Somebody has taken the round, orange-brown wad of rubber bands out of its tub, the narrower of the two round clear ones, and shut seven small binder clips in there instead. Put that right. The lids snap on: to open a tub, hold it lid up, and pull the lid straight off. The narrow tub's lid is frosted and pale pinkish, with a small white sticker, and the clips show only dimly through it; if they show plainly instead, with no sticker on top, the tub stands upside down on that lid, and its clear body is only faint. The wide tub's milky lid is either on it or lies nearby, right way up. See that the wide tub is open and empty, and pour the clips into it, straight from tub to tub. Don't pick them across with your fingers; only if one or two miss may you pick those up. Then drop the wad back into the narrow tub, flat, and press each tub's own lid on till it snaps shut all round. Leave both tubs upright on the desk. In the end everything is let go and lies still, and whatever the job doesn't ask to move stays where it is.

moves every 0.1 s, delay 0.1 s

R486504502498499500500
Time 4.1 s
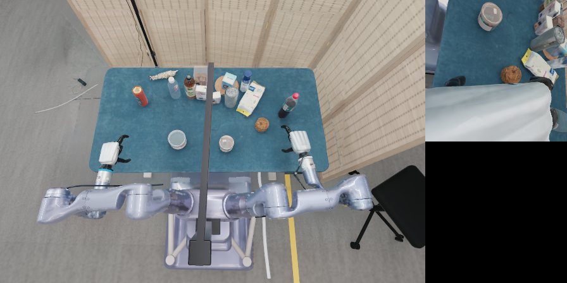C572 R587747331446578531491458590102e615673259 L397749318557574536496459591101e377673253

R471508505497498501500
R464508506497497502500
R465508505496497502500
R464508506496497502500
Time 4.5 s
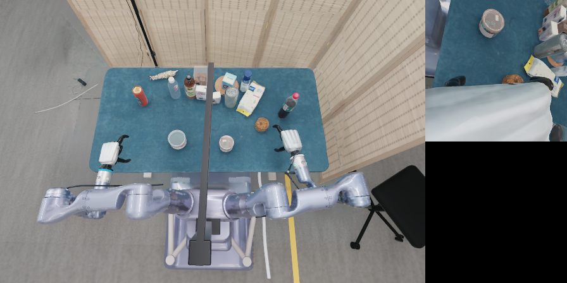C572 R574750333445579526488462592102e615676262 L397749318557574536496459591101e377673253

R464509506496497501500
R465509505496497502500
R465509505496498502500
R465509505496498502500
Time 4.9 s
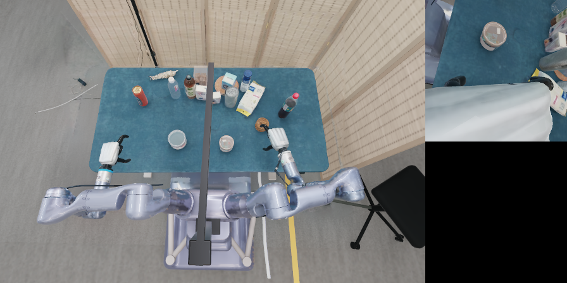C572 R560754335444580519485467593102e614680267 L397749318557574536496459591101e377673253

R464508505496497502500
R464508506496497501500
R464508506496497502500
R464508505496497502500
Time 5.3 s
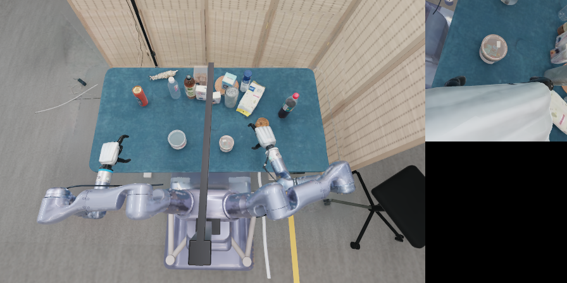C572 R546758338442580513482472594102e611688274 L397749318557574536496459591101e377673253

R464509505496497502500
R464508505496498502500
R465508505496498502500
R464508505496497502500
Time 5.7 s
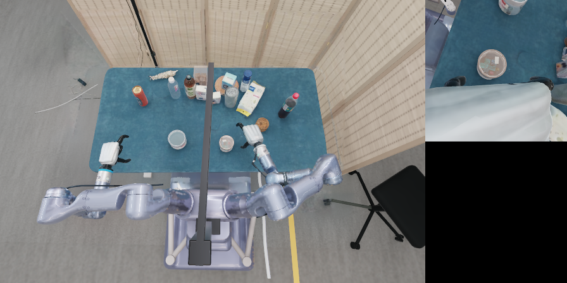C572 R532761340440580506479477595102e606695283 L397749318557574536496459591101e377673253

R465509505497497501500
R465509505497498501500 L508509505498499496500
R465508506496498501500 L516519509496497492500
R466508506496497501500 L521523511496497490500
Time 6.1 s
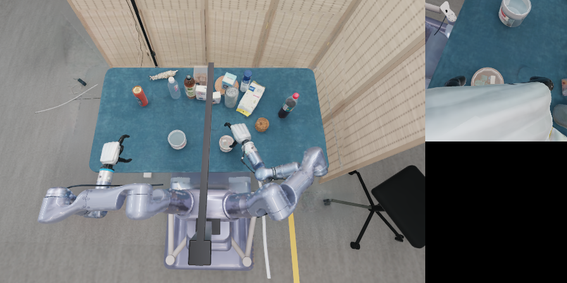C572 R516765342439580499475482595102e596702293 L401753320561571535491463592101e377677254

R466509506496497501500 L521522511496496490500
R465509505496497501500 L521522512496496490500
R465508505497497501500 L521522511496497490500
R465509505497497501500 L520522511495497490500
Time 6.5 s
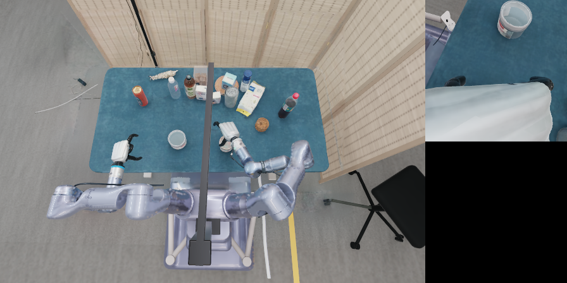C572 R504768344439579494472486595102e587705299 L408761324568565534482469593101e377685257

R465509505496497501500 L520523512495496490500
R465508504496497501500 L521522512496496490500
R465509504496497501500 L521522511496497490500
R465509504496497501500 L520523511496497490500
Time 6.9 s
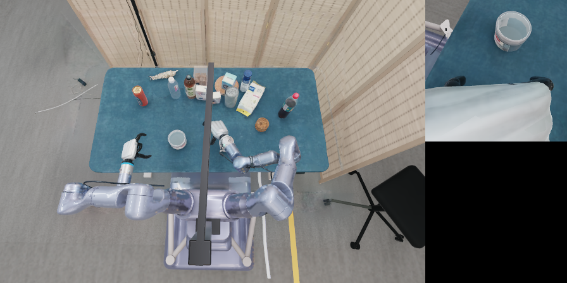C572 R490772346438577487468490594102e576708305 L416770329575557534474478594101e379694260

R465509505496497500500 L520523511496497490500
R465509505497497500500 L521522511495497490500
R465508504497497501500 L520522511495497491500
R468508503496498501500 L519520510496497491500
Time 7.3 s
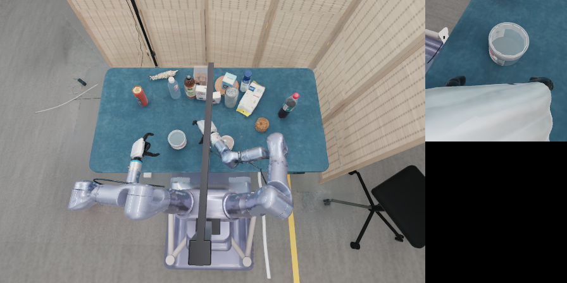C572 R476776348439577481464495593102e565709308 L424779333581548535467488594101e382702263

R479505502497499501500 L512513507498498494500
R483504501498498501500 L510511506498498496500
R483505503 L509511506498498496500
R483504501498499500500 L511510505498499495500
